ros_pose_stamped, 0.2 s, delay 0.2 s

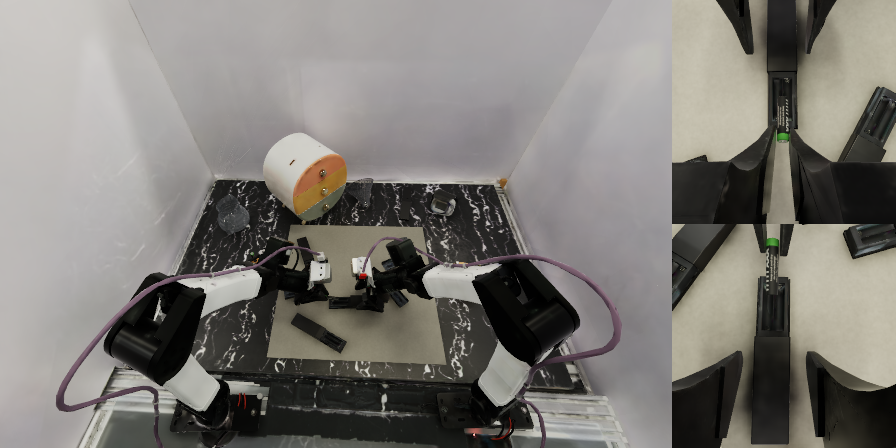R 275 -34 42, 0 86 -51, 100 2 4, 56. L 269 58 63, 1 -85 -53, -100 -1 0, 9. Camera -81 8 817, 62 2 -78, -1 -100 -3
right_pose: {position: {x: 0.2745, y: -0.0342, z: 0.0419}, orientation: {x: -0.603, y: -0.628, z: -0.357, w: 0.340}}
right_gripper: {position: 0.0562}
left_pose: {position: {x: 0.2690, y: 0.0583, z: 0.0628}, orientation: {x: 0.619, y: -0.616, z: 0.346, w: 0.343}}
left_gripper: {position: 0.0094}

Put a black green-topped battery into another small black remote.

right_pose: {position: {x: 0.2700, y: -0.0373, z: 0.0250}, orientation: {x: -0.610, y: -0.617, z: -0.350, w: 0.353}}
right_gripper: {position: 0.0563}
left_pose: {position: {x: 0.2644, y: 0.0497, z: 0.0529}, orientation: {x: 0.616, y: -0.617, z: 0.349, w: 0.344}}
left_gripper: {position: 0.0000}
